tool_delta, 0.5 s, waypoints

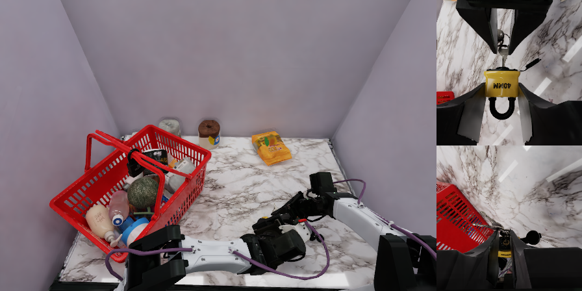R 221 737 363, -52 79 32, 48 58 -66, 17. L 172 727 317, 37 51 78, 52 58 -63, 44. Camera 826, 1 72 70, 100 -1 0

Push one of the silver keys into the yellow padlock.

R493499502501497500485 L500500500500500500486
